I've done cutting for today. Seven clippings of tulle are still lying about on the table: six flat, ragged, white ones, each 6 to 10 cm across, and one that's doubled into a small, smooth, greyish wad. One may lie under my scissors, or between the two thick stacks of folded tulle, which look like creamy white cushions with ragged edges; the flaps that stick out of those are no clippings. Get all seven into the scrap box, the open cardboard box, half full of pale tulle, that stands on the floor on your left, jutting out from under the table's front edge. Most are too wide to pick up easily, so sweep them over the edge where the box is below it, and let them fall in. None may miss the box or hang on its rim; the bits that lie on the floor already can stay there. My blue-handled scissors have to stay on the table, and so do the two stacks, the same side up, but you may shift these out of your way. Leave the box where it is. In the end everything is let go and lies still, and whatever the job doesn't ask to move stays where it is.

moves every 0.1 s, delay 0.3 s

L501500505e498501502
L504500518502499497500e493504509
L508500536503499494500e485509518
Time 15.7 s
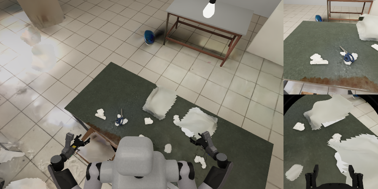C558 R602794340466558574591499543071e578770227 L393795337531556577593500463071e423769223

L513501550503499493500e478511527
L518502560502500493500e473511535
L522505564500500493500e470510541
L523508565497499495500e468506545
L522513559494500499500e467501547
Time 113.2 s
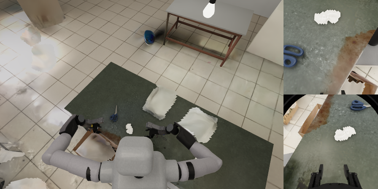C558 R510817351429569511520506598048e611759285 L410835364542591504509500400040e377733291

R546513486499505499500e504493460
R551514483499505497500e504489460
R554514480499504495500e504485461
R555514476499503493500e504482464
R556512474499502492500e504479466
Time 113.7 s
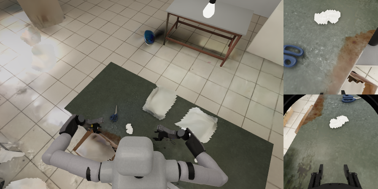C558 R529820348428567518529506595048e613758266 L410835364542591504509500400040e377733291

R555510471498501491500e503477470
R553508471498500490500e503475474
R549505471498498490500e503475478
R546503471497497491500e503475481
R543501473497497491500e503476485
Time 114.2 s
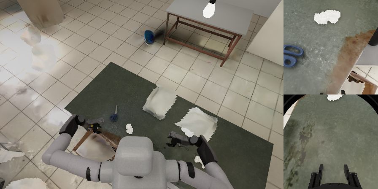C558 R559825336439576520533501594048e616748249 L410835364542591504509500400040e377733291

R540501475497497491500e502477487
R534499477497496492500e502479490
R528498480497497493500e501482492
R523499485498497494500e501485494
R516499488499497496500e501489496
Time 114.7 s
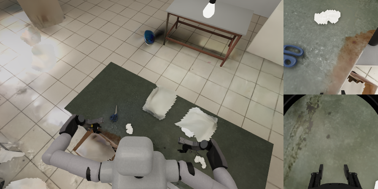C558 R578825325449585515527500596048e617738242 L410835364542591504509500400040e377733291

R510499493e500494498
R505500496e500497499
R502501498
hold
hold
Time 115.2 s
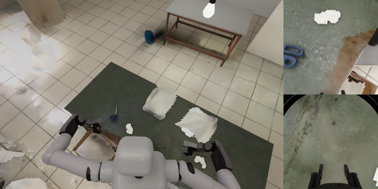C558 R586824320455588511523500597048e617732239 L410835364542591504509500400040e377733291

hold
R505502499e501500501
R514508498499501500500e501501502
R527514497499502500500e502502504
R539520494499503500500e502503505
R550523489499503499500e502503506
R557524484499503499500e503503507
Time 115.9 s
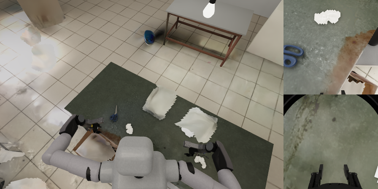C558 R590826319455588511524500597048e618732240 L410835364542591504509500400040e377733291

R560523479499504499500e503503508
R560521474499504498500e503503508
R557517471499503497500e502503507
R552512471500503497500e502503507
R544508473500503498500e502502506
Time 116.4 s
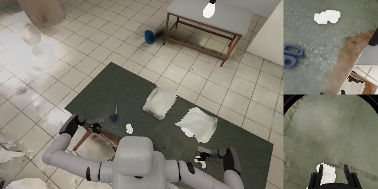C558 R617837311456589512528501596048e619733243 L410835364542591504509500400040e377733291

R533505478e502502506
R520503487499501498500e501502504
R508501496e500501502
R502500501
hold
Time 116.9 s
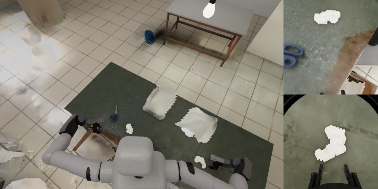C558 R638842298459590513531500595048e620734246 L410835364542591504509500400040e377733291

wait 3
L512502505500499499500e502502505
L545506518501498497500e509508518
L588510530502497494500e519515535
L621510530501499494500e530519548
L632509519499501497500e539518553
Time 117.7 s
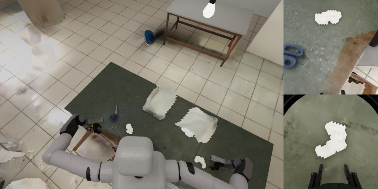C558 R639842298460591513532500595048e620735246 L413836365542590505511500401040e379734294

L628506506499502500500e545514553
L610504492500504503500e545508546
L582503485500505505500e539503535
L549501487500505504500e527500522
L520499495500503502500e511499509
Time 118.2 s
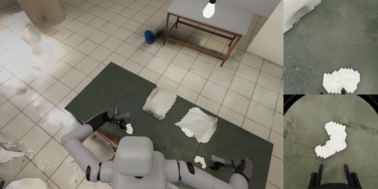C558 R639842298460591513532500595048e620735246 L469841376546589506515499401040e394741315

L504499500
hold
hold
L501499501
L501499501
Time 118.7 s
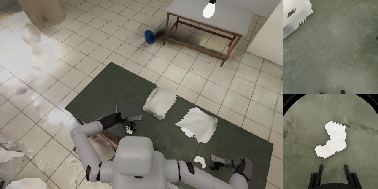C558 R639842298460591513532500595048e620735246 L486842372542591504510499401040e404742324

L501499501
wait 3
R500506500 L500505501
R500512500 L500511501
R499514500 L500515499
R494509503 L494513497
R489505505e502497502 L489510497
R491502504e502496502 L489507498
R490501500 L488504497
R487501502 L487502497
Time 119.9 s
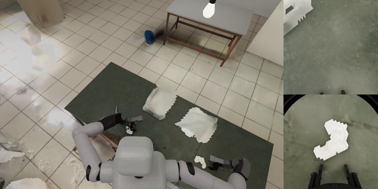C558 R638847299461591514532499595048e620737248 L485846372542591504510500401040e404744324

R485500503 L484501497
R485500502 L484501497
R485500503 L484500497
R484500503 L484500497
R484500503 L484500498
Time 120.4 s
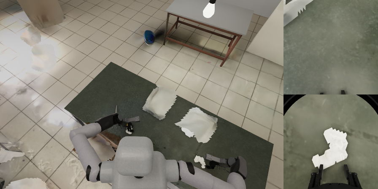C558 R633847301460591513532500595048e620735247 L479847372542591504510500401040e402743322

R485500503 L484501498
R485500504 L484501498
R485500504 L485501497
R485500503 L484500497
R485500503 L484500497
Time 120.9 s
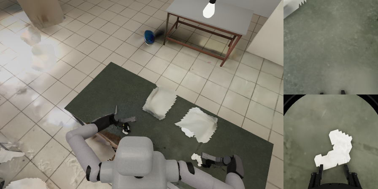C558 R625847303460591513532500595048e619734244 L471847371542591504510500401040e397741319

R485500503 L484500498
R485499504 L485501498
R485499504 L484501498
R485500504 L484500498
R485500503 L483500498
